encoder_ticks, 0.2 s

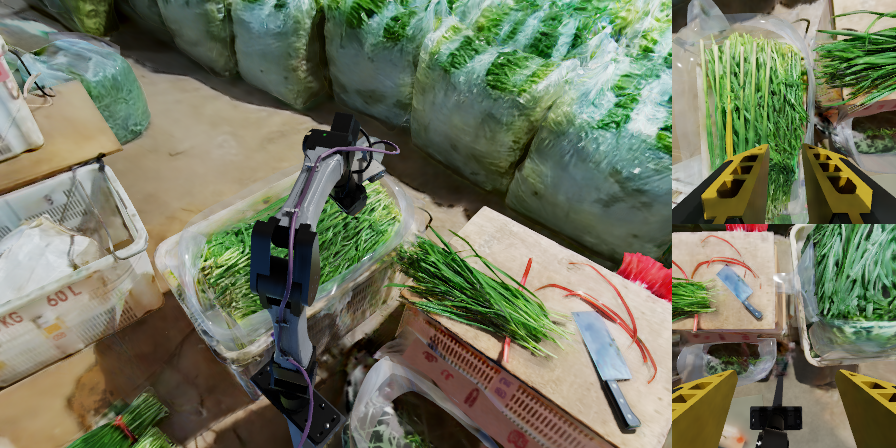R joints -12 77 99 -83 -5 -10, 277 -340 326, 47 -1 -88, 0 -100 0, 93. L joints 27 93 96 -69 5 35, 339 453 252, 40 10 -91, -13 -98 -17, 28. Camera -205 -4 929, 51 46 -73, 67 -74 0
1917,2927,3171,1098,1987,1933,93,2351,3107,3137,1266,2106,2446,28

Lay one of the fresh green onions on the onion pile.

1917,2927,3171,1098,1987,1933,93,2385,3195,3153,1352,2112,2557,21
